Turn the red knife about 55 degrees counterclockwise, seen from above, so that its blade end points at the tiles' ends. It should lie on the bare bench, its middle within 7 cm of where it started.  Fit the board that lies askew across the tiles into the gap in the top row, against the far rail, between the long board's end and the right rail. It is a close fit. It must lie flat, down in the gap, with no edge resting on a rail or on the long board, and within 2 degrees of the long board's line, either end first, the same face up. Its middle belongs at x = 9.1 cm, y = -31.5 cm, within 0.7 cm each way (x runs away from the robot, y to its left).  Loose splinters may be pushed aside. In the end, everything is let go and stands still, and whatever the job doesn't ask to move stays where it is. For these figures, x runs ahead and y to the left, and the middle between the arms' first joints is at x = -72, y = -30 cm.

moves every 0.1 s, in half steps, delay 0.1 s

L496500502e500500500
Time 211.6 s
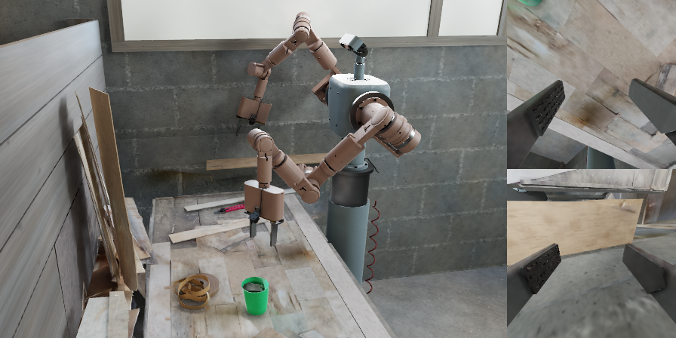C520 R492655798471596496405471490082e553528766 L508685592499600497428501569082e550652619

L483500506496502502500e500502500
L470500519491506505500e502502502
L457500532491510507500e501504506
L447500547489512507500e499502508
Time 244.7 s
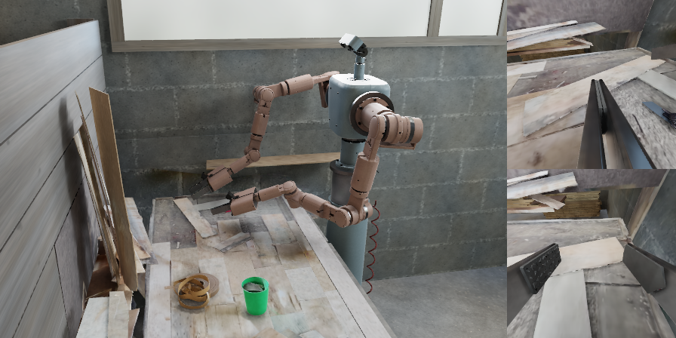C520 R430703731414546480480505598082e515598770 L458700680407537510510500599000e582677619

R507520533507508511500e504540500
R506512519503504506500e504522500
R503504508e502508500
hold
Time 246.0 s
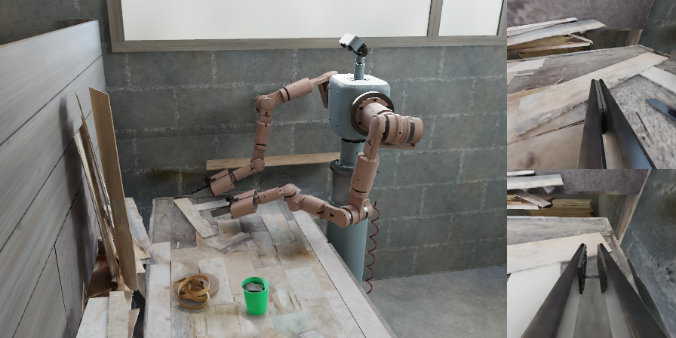C520 R430707738409540488486499599006e516608771 L458703680407536510510500599000e582677619

R498504502 L500510500
R498502502 L500510500
R498502502 L498510500
R498504500e495510516 L498510500
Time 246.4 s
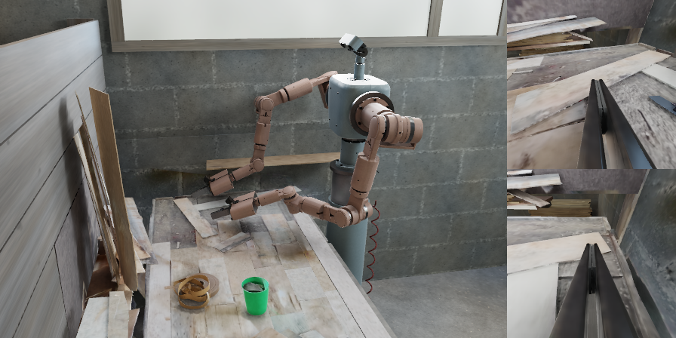C520 R430707738409540488487499599000e515608772 L458705680407536510510500599000e582677619

Re494512520 L500508500e507502507
R500504504 L500508500e507502507
R500502502 L500508500
R500502502 L500504500
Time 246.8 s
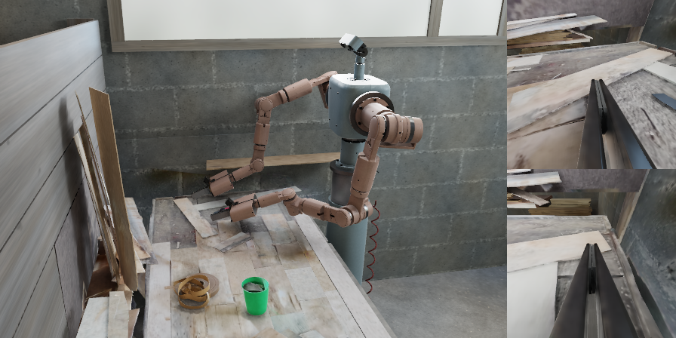C520 R430708738409541488487500599000e515609775 L458707679407536510510500599000e583677620

R498504502 L498504500
R498504500 L498504500
R498506500 L498504500
R498506500e497512514 L498504500
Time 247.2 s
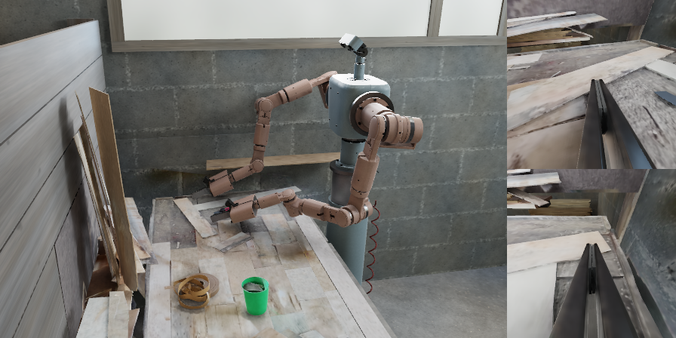C520 R429708738409540488487500599000e515610775 L458708679407537510510500599000e583677620

R498506500e497514516 L498504500
R498506502 L496504500
hold
R498502500
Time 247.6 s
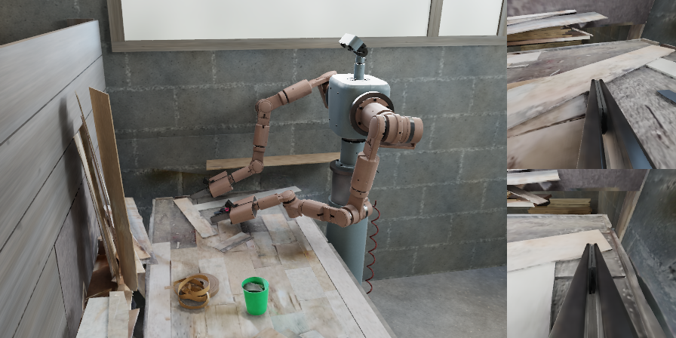C520 R429709738409540488487500599000e514612777 L457709679407537510510500599000e583677620

R496504500 L496500500
R496504500 L496502500
R496502500 L496502500
R496502500 L496502500
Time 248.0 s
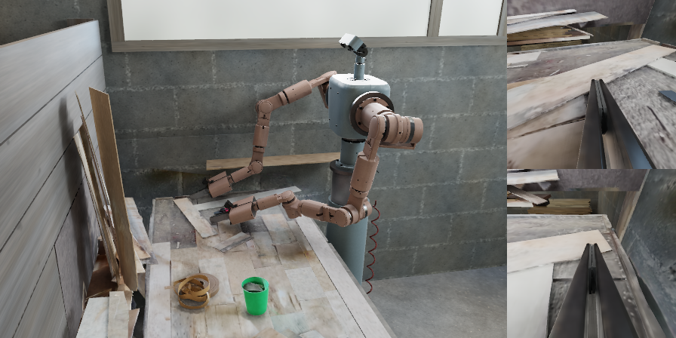C520 R428710738409540488487500599000e514613777 L457710679407537510510500599000e582676620

Re499508510
Re497506510
hold
hold
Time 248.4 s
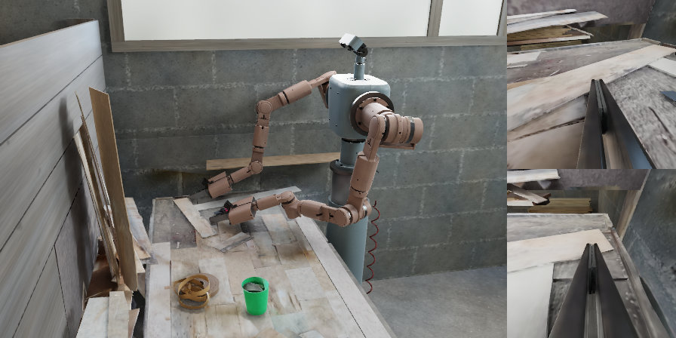C520 R428710738409541488487500599000e514613778 L456710679407537510510500599000e582676620

hold
R496502500 L492502497
R492504497 L484506497
R490502497 L480502498
R490502499 L478500498
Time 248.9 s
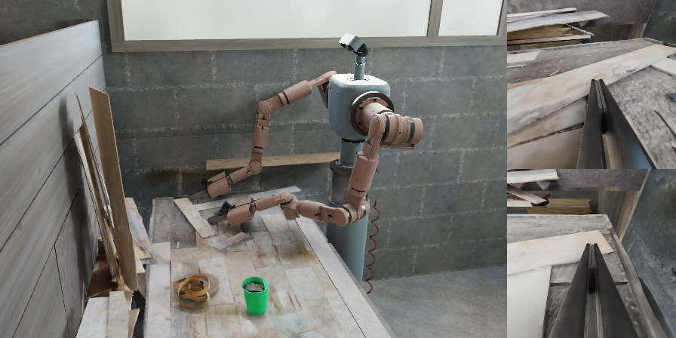C520 R426710738409540488487499599000e514614778 L454710679407537510510500599000e580676620

R490500501 L478498498
R490500501 L478498498
R490500499 L478498500
R490500499 L478500500
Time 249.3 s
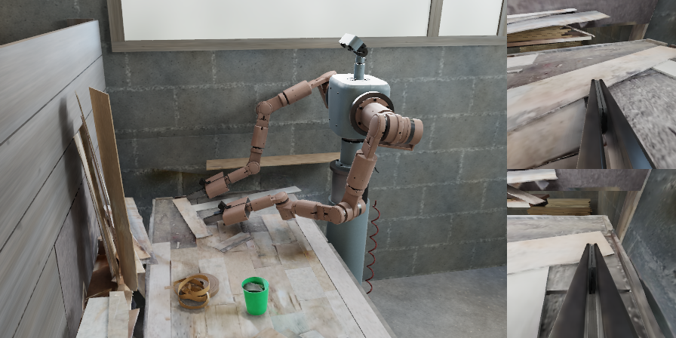C520 R424710738409540488487500599000e515615778 L450710679407536510510500599000e577674621

R490500499 L478500498
R490500501 L478498498e472486495
R490500501e499508512 L478498498e470486495
R490500499e499510512 L478498498
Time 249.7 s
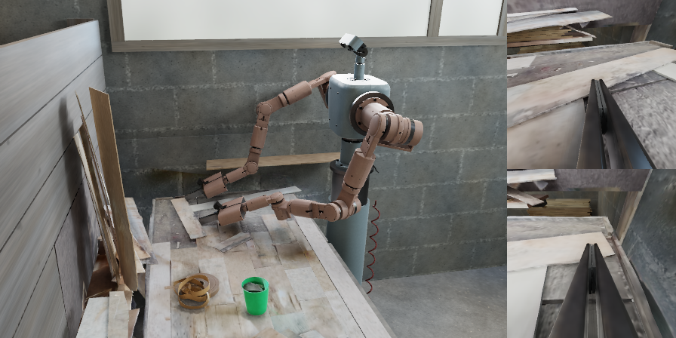C520 R422710738409540488487499599000e515615778 L445710678407536510510499599000e572672621

R494502501 L478500498
L478500498
L478498500
L478498500
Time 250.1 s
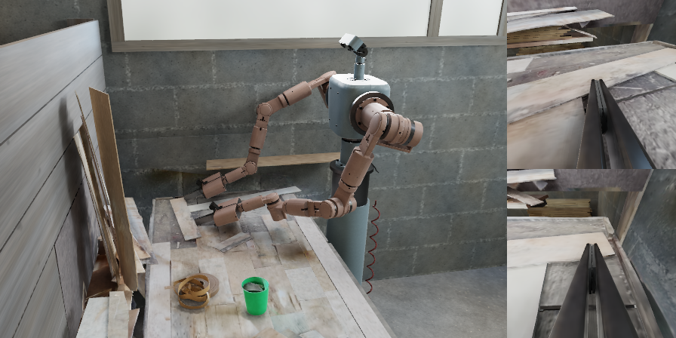C520 R421710738409540488487500599000e514616779 L441711678407537510510500599000e568669622

L478498498
L478498498
L478498500
L478498500
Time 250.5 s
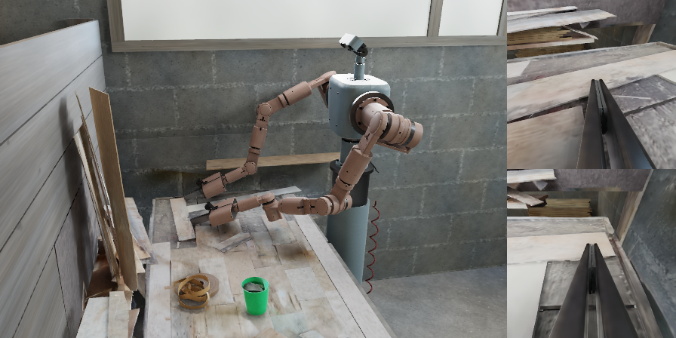C520 R421710738409540488487500599000e514616779 L436710678407537510510500599000e564667623

L492496497e487492493
L507494495e499502486
L509496485
L508500475
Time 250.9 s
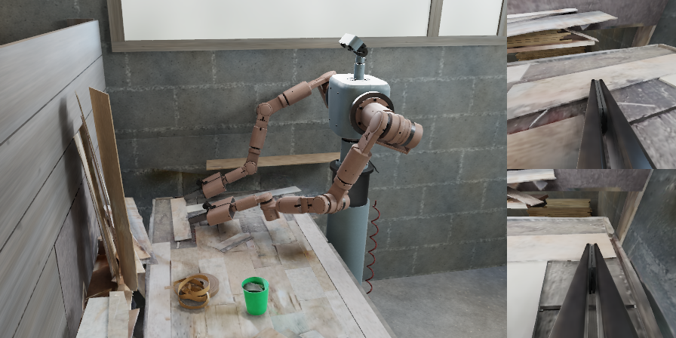C520 R421710738409540488487500599000e514616779 L435709677407536510511500599000e563666621

L509502473
L507502470
L507502470
L507502472
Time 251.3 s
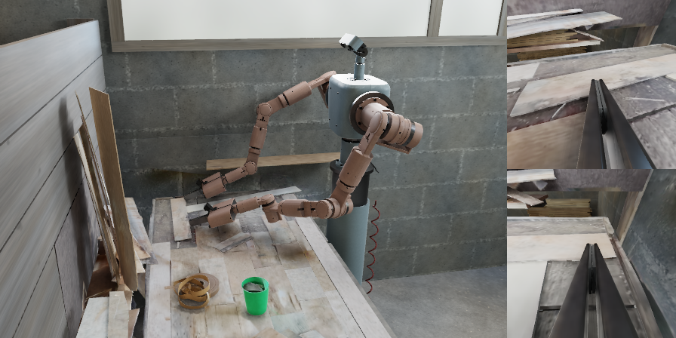C520 R421710738409540488487500599000e514616780 L436709672407536510511500599000e565668616

L507502472
Re497504510 L505502472
Re497506510 L504504474
L504502482
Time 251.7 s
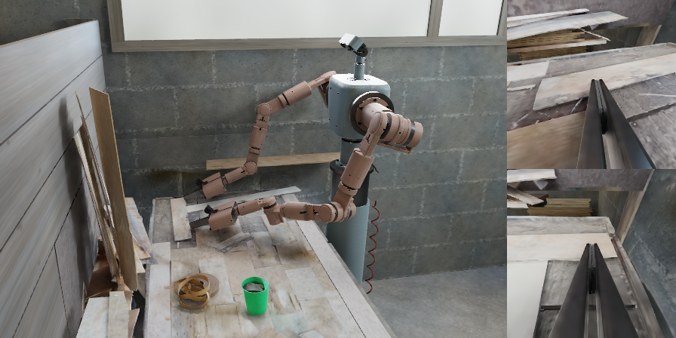C520 R421711738409540488487499599000e514617780 L438709666407536510510500599000e567669612

L503502484
L504502482
L504502482
L503500484
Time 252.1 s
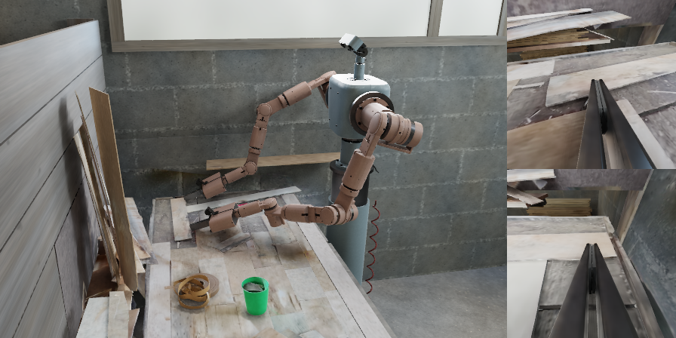C520 R421711738409540488487500599000e514617781 L438709663407536510510500599000e568670609

L503500484
L503502490e510506501
L503502492e510506503
L503502490
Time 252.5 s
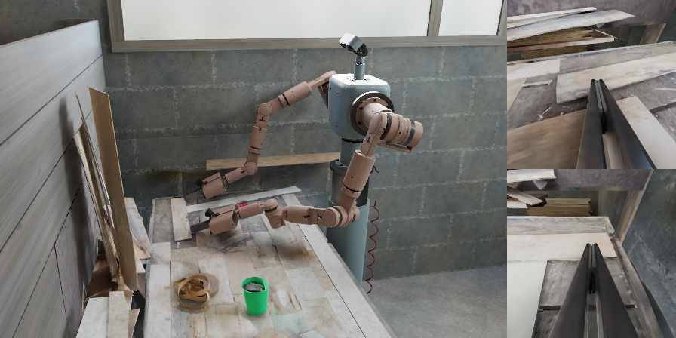C520 R421711738409540488487500599000e514617781 L439710660407537509510500599000e569671607

L503500490
L503502490
L501502490
L501502492
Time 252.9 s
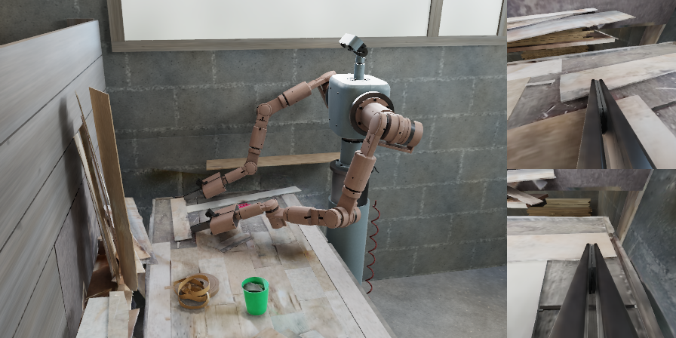C520 R421711738409540488487500599000e514617781 L439709659407536510510500599000e570671606

L503500492
L503500494
L501502494
L501502494
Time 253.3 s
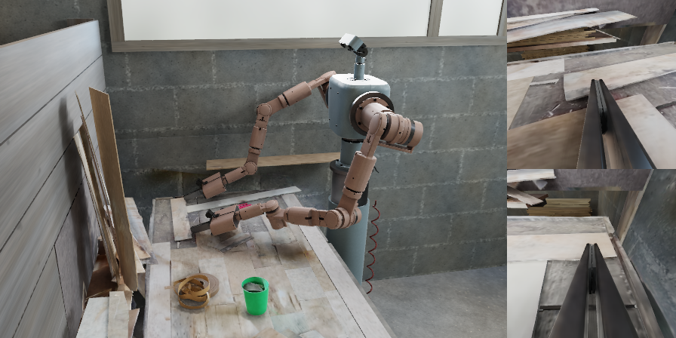C520 R421711738409540488487500599000e514617781 L439709657407536510510500599000e571671605

L503500494
hold
L500502498
L498504496
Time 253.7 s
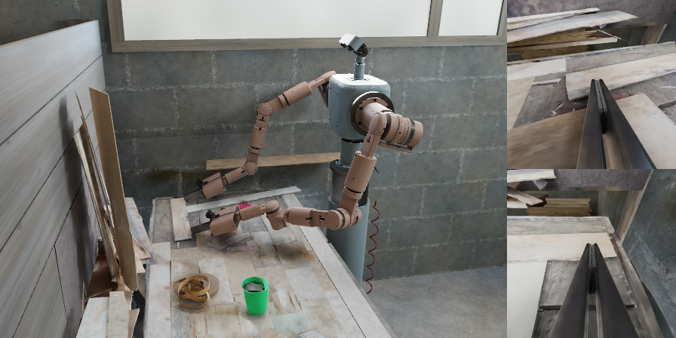C520 R421711738409540488487500599000e514617781 L440709656407536510510500599000e571671604

L498504496
L498502496
L498502496
L496502498
